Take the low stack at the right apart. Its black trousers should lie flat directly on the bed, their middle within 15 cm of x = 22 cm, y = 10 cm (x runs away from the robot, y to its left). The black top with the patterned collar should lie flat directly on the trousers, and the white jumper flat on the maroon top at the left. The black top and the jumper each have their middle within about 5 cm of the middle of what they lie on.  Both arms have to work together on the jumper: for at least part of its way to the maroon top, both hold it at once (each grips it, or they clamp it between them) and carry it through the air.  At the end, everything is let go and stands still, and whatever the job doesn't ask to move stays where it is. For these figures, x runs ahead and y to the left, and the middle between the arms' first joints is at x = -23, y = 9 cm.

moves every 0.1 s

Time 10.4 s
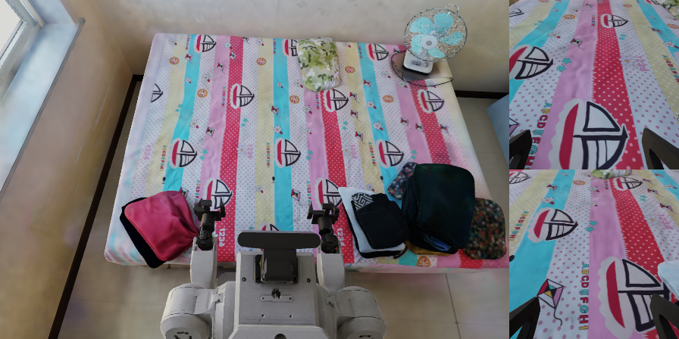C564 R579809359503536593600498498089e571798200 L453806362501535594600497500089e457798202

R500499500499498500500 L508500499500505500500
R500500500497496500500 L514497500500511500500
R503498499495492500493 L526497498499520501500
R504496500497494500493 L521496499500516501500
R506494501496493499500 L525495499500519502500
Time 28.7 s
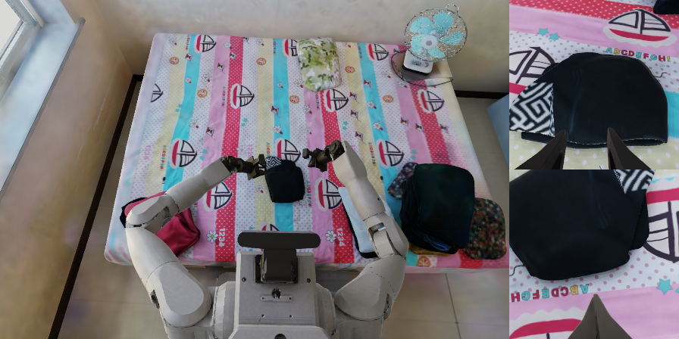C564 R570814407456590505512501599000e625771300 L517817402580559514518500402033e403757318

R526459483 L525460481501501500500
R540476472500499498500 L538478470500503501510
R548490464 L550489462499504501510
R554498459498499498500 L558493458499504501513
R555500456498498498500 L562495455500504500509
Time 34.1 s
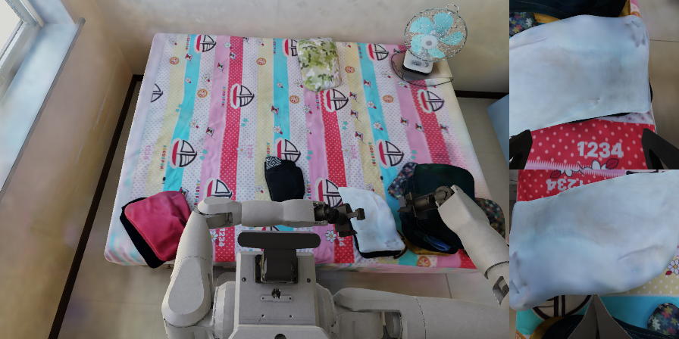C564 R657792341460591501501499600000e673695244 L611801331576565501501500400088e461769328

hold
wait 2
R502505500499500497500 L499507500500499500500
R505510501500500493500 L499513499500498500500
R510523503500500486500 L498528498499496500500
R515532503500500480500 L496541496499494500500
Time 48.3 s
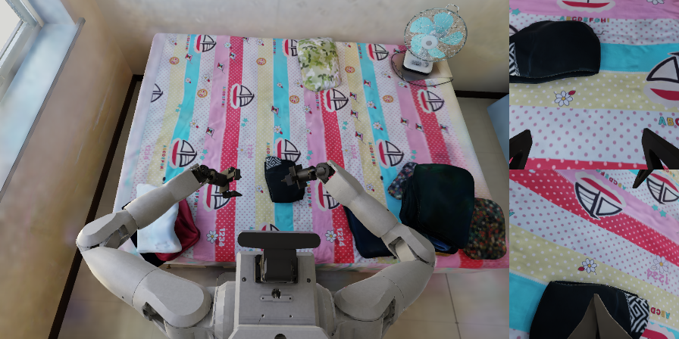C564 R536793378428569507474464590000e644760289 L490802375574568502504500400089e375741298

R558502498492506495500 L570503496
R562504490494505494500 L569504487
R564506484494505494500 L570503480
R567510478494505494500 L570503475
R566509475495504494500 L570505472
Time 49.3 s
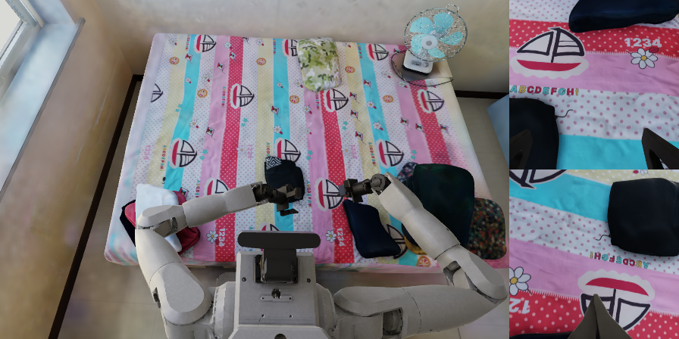C564 R597797360443582503485486598000e669728261 L554807355573568503503501400089e411765316

R567507476495505494500 L570502473
R568507477496505494500 L570505472
R567507476496505494500 L570505471
R566507475496505493500 L571503472e562514510
R566507476496505493500 L573502471e564510509
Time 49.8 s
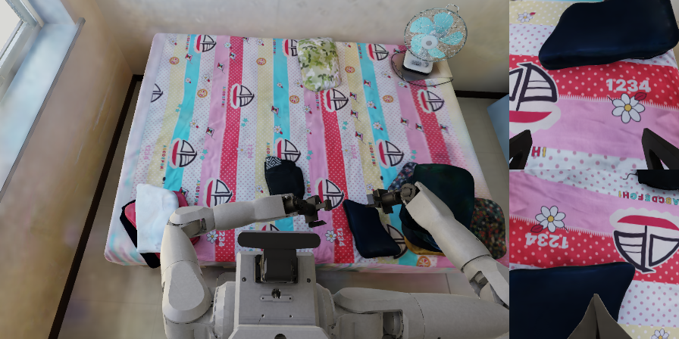C564 R630800348452588502493494600000e673710250 L584811342573568502503500400089e437775320

R564506477496505494500 L572501472e565509506
R562506477497505495500 L572500474e567509502
R552505480498504496500 L563499477e559505500
R543503484498504496500 L554500479e551502499
R528502490498503497500 L536500483
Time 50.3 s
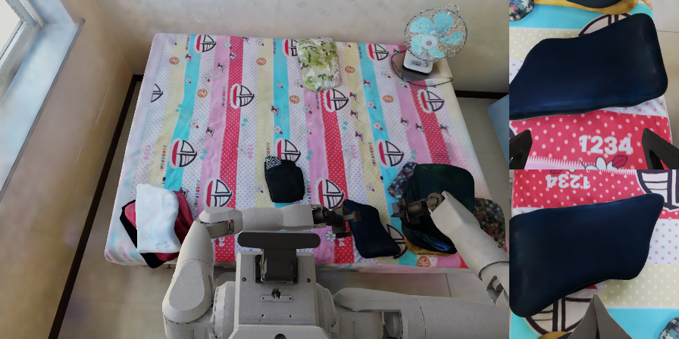C564 R656802339459591501500499600000e673699244 L612812331574568502502501400089e462778320

R516502494 L522498491
R506502496 L508500500
R501502498 L503500503e503496504
R499501499 L501499501e501496504
L501498502
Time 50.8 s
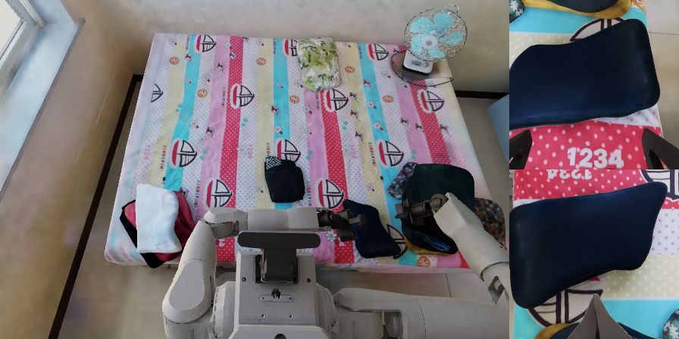C564 R658803338460592501501500600000e673699244 L615813329574568501502499400089e466778320

L501497503
L502497503
L501499501
hold
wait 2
R502506501500500496500 L501505501500499501500
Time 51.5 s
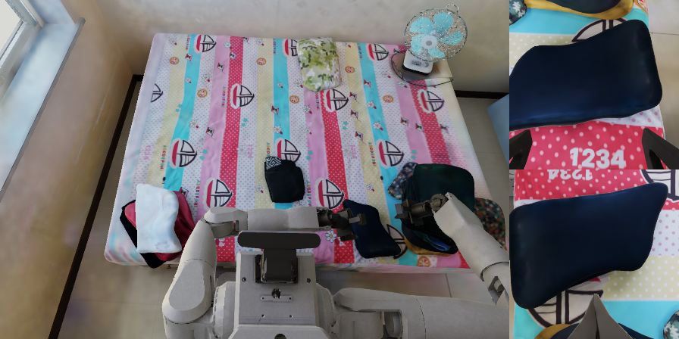C564 R658803337460592500501500600000e673699244 L615813330574568502502500400089e466778320

R504511501500500492500 L501510501500498501500
R506525503500500483500 L503523502500496500500
R505535504500500476500 L505532500499494500500
R502541505500500474500 L505541497499493501500
R501543505500499475500 L506541495499494500500e510513484
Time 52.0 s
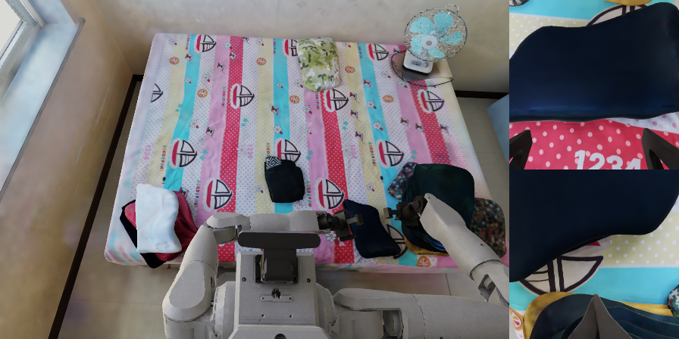C564 R665818339499600500502500600000e673706247 L616826333573568510512501401089e469782315

R500540504500499482500 L507533497499496500500e510509488
R496536503500500489500 L506527498499497500500
R497530502500500495500 L505520499
R499527501 L505517498
R500525501 L504517498
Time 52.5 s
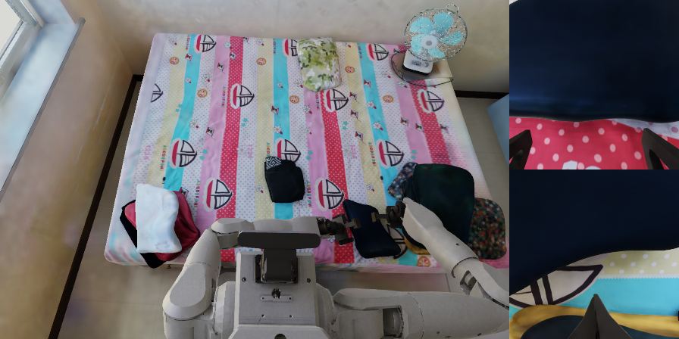C564 R665833340513599499501500600000e672720251 L618838333573568513517500401089e472785310

R500525501 L504518498
R496523500 L505515497e508507489
R494520499 L506513497e509508488
R490512499500500502500 L506510493
R486506499501500504500 L507504496
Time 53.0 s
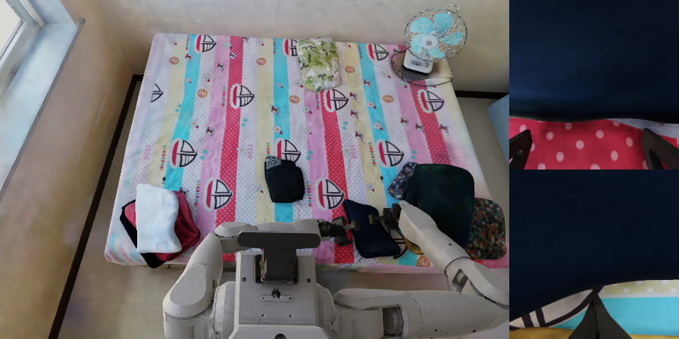C564 R665841340513599500501500600000e670725252 L620846332572568512516500401089e475787307

R482505497500500507500 L500500496
R477506495500500511500 L492500497
R472507495500499515500 L486501496
R473508492499499516500 L481503497e481507493
R473508491498499519500 L480503496e480508492
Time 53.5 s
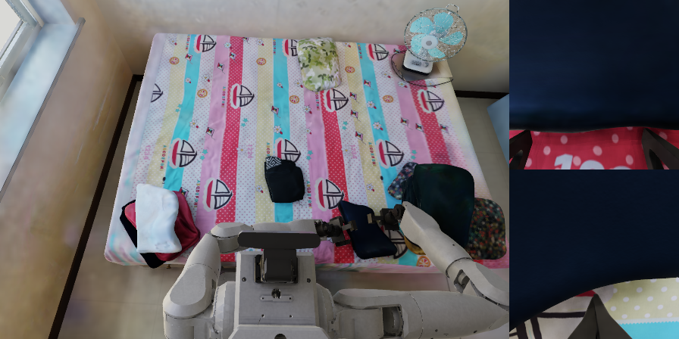C564 R657842340494600502502498600000e670725251 L616844333573567513516501401089e471788307

R472508491498499522500 L480503494
R472508491499499521500 L482504493
R473507492499499519500 L485504495
R475506493499499514500 L495503497
R476506493499499508500 L504501499
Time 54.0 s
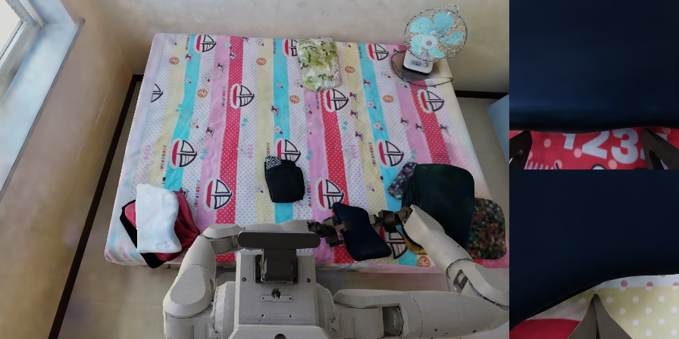C564 R650843339467594502502498600000e670726251 L609846332572568513516501401089e464790306

R480503494499499505500 L506498498
R482502494499499504500 L506496497
R482491495499499504500 L505484497
R483481495498499504500 L505473497
R485471496499499504500 L506465495
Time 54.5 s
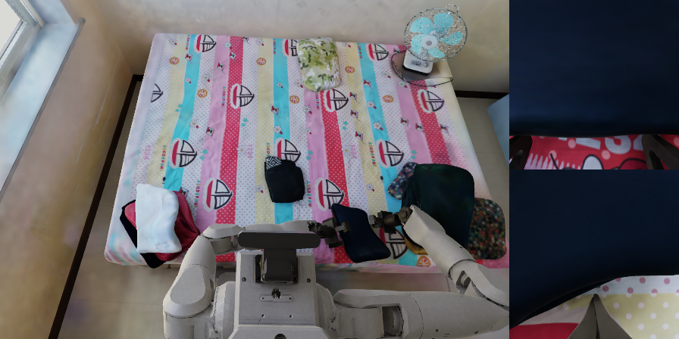C564 R647839336466594501502500600000e671723250 L607845330569571512516500401089e464789306

R489467500 L509455498500501496500
R491472501 L510458501501501496500
R491480501 L510466501501500496500
R488490501500499503500 L508479499500500496500
R488496499499498503500 L508486497500501496500
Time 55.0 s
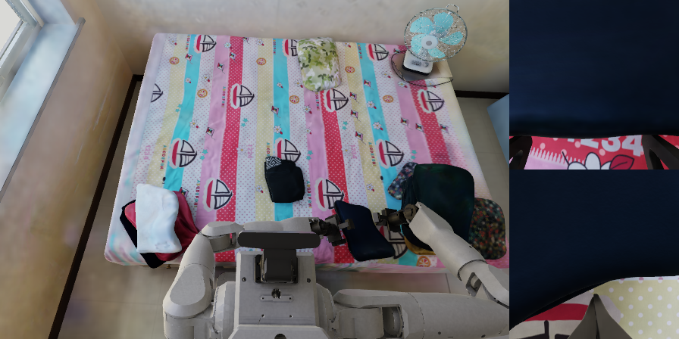C564 R648830336466594501502500600000e672715249 L608834331569571512516500401089e463788308

R487498500500499503500 L507489498500501496500
R487498500500499503500 L507489499500500497500
R488498501500499503500 L508489499500500497500
R488498500500499503500 L508488499500500496500
R489499500 L508489499501501497500
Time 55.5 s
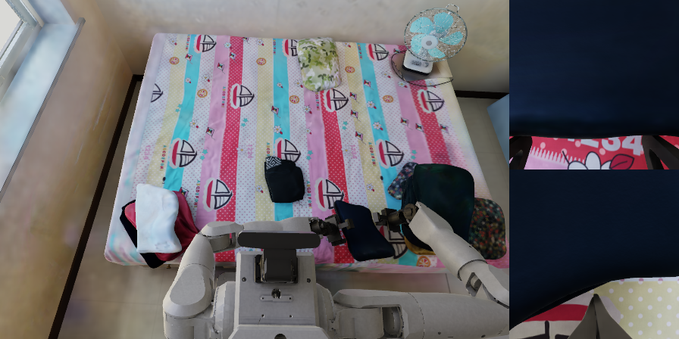C564 R648830337466594501502500600000e672715249 L608834331570571511516500401089e461788308

R490499500 L507491498
R490499500 L507491498
R490499500 L507491498
R490499500 L507491498
R490499500 L507491498500500497500
R490499500 L507491498
R490499500 L507491498
R490500500 L507491498
R490500500 L507491498
R490499500 L507491498
R483495500 L499486499
R475491501500498503500 L492482499
R456482504500497503500 L473475501500499497500
R442476505500497503500 L459470502500498497500
R430474507501496504500 L448470503500497498500e444490505
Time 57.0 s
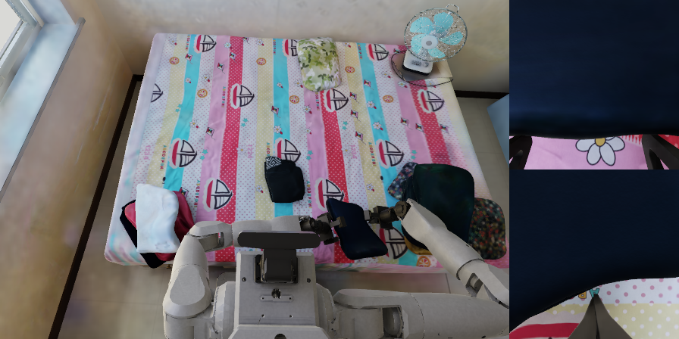C564 R634823338467594500501500600000e672715249 L595826331570570513519500402089e449787308

R427477505501496504500 L445474502500497498500e442486505
R425484504500496504500 L442480502501498498500
R423488503500496504500 L440483502501498498500
R420493503500497505500 L437488501500497498500e436480491
R417496502500497505500 L434491499500497497500e433476488
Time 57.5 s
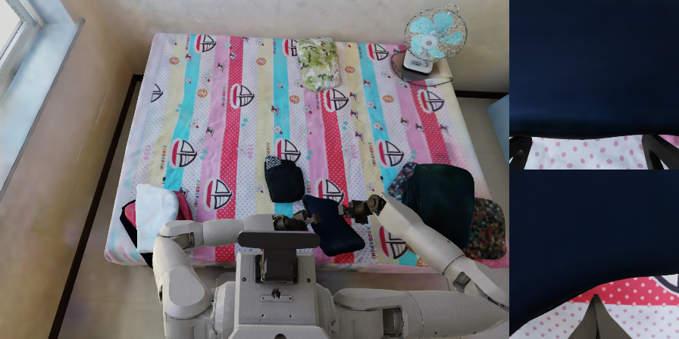C564 R605818342469595500499499600000e670725254 L566821333568571517524500403089e421780306

R416498501499496505500 L431492499500497497500e431472484
R413498500499496506500 L428492499501497497500e429469479
R411498499499496507500 L425492498500497496500e428466473
R412498497499496507500 L423491497500497496500e428462468
R435496494498496507500 L446488496500499495500e448471475
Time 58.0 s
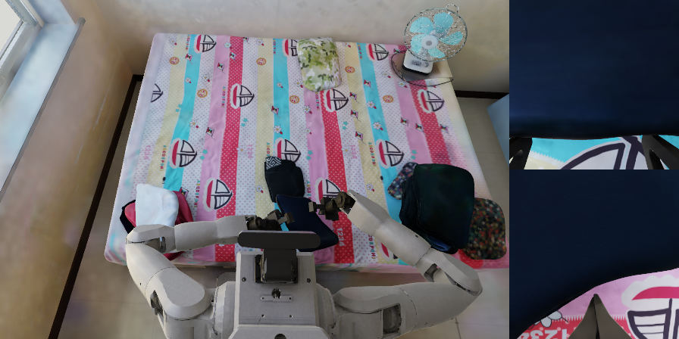C564 R575820347470595502498498600000e661746265 L537823335565573521530501405089e397770299

R434496493498495508500 L448488495500499495500e450470473
R454497491498496506500 L467488495501500495500e466478480
R446501494498497504500 L461494497501499497500e467477478
R461499494498498503500 L476495497500500497500
R453505496498498503500 L469503499500499498500
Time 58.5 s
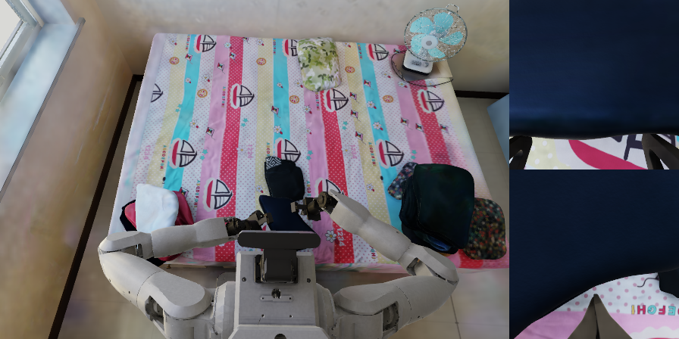C564 R556820347466594500496498600000e653757273 L518822334567571522532499405089e380759289

R446510498499498503500 L463507500501499497500
R440518497499497503500 L457516499
R441522496499497504500 L457524498500499499500
R454525495498498503500 L470526498
R463526495498499503500 L479526498
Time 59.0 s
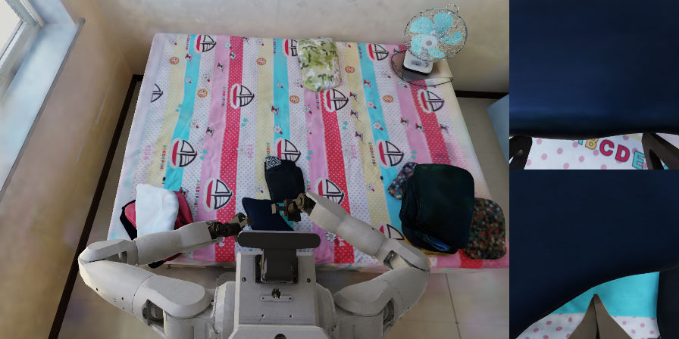C564 R536831348465594500494498600000e640770280 L498833334567570524534500406089e371751280

R475523495498499502500 L490522499
R482521494 L497518498
R492516495 L500511497
R498512496 L501507496
R508506499 L495501494
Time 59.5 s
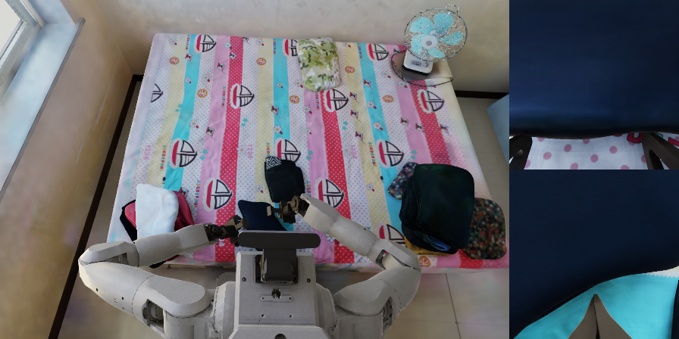C564 R532839348464593498493499600000e636774281 L494841334568569524534500406089e371752278

R515503503 L487499491
R517501505 L483499491
R518502506 L483502493
R514504506 L486506495499499503500
R511504505 L490507496499499503500
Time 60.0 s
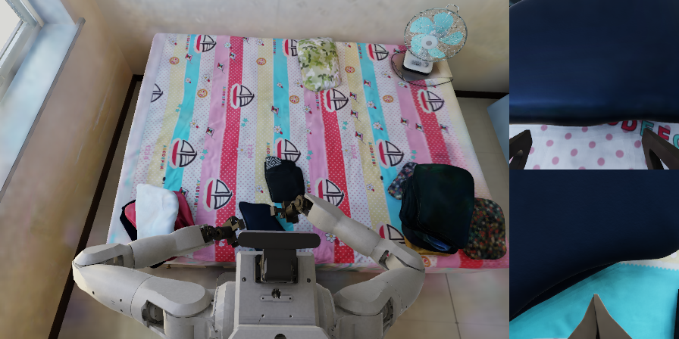C564 R535838348462592496491501600000e638773280 L492838332571566525533500406089e368749276

R508504505 L493506496
R508504504 L493506497498500503500
R507503504 L493506498498500503500
R507503504 L493506498
R506503504 L494505498
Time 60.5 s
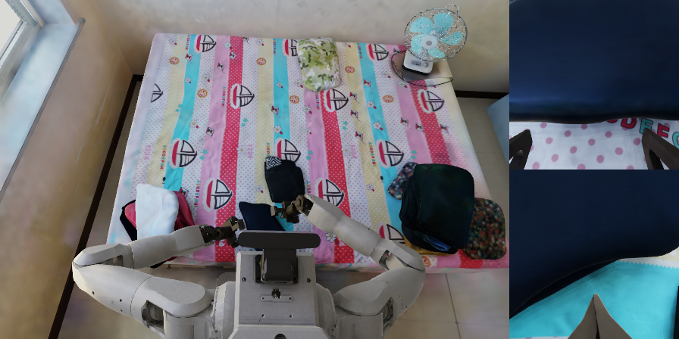C564 R536838348462592496491500600000e638772280 L491839332570567524533500406089e368749275

R505502503 L496503499
R503501501 L498502499
hold
hold
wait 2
R500492500 L499492500
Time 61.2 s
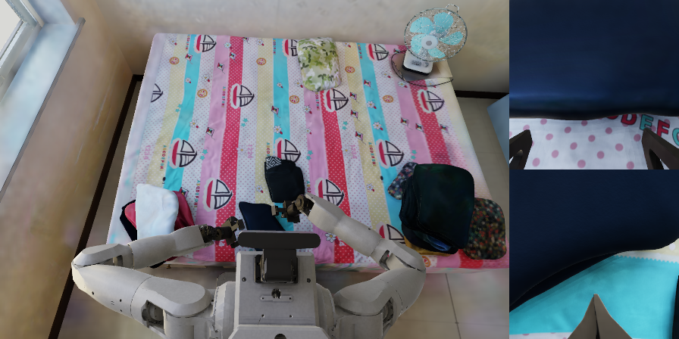C564 R537839349463593497492500600000e639772280 L490839332569568524533500406089e368748275

R501484500 L499484500
R502466503 L499466501
R503452505 L499452505
R508448516502500502500 L501449515502501498496
R512453523502501503500 L502456521
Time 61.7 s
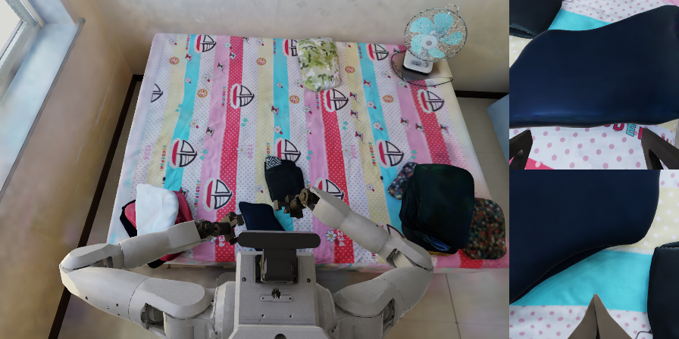C564 R539821351461592497493500600000e642766282 L490822334570568523532499405087e365742275

R518467527501502503500 L505469531501502499491
R521476532500502503500 L509476539502503498493
R525488540500502504500 L516487550502504497487
R528494547500503505500 L518496558502504497490
R531498550500503505500 L521501563502504497485
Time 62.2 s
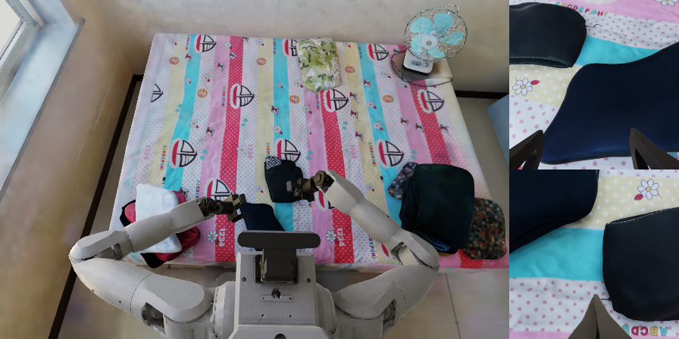C564 R551813369455589499497500600000e644761286 L495815355573565519526499403066e370744286

R530500550500503505500 L523500564502505497490
R528500551500503505500 L524500565502505497485
R527499550500503506500 L524499565502505496490
R526498549501503506500 L524500563502504496486
R525498547501503505500 L523501561502504497491
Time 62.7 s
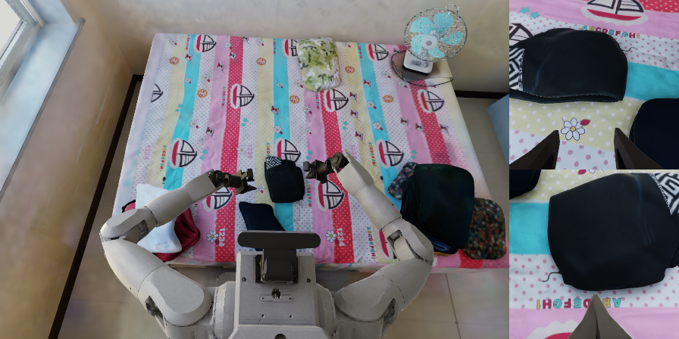C564 R568814393447585501503500600000e641761293 L504817386578561513518498402041e386751306

R520498539500502505500 L521500551502504498490
R514496533500502504500 L519498542501503498495
R508496522500501503500 L514498527501502498495e523508517
R503497514 L510499518e516507510
R500497506 L504500508
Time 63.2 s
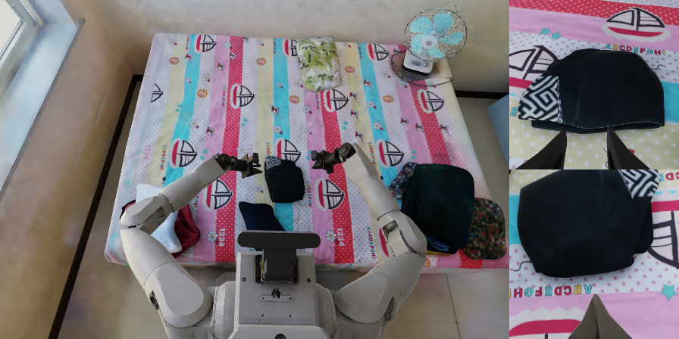C564 R575814405444583503506500600000e636760299 L511814403580558512514501401032e399754316

R498497502 L502502501
R498498501 L501503498
R498498501 L501502499
R498498501
R498497501
R498498501
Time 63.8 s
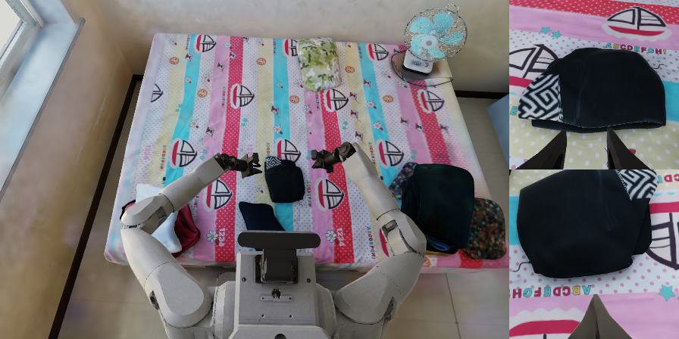C564 R575813405443582503505500600000e636760300 L511815403580558512514500401032e399755317

hold
hold
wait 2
R499506500 L501506500
R497513500 L502513500500501500500
R493528500500502500500 L504528500
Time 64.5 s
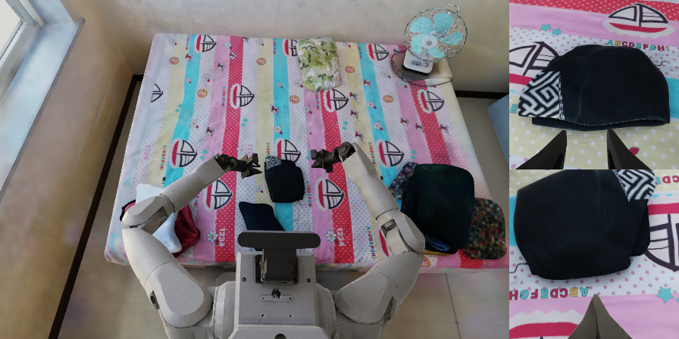C564 R574815407443582504506499600000e635761300 L510818404580558512514501401032e401756317

R490542499 L508538500499502500500
R487552495499501500500 L510545499499503500500
R486555493499501500500 L511546499
R488546495 L511539500
R490537497499501500500 L510533500
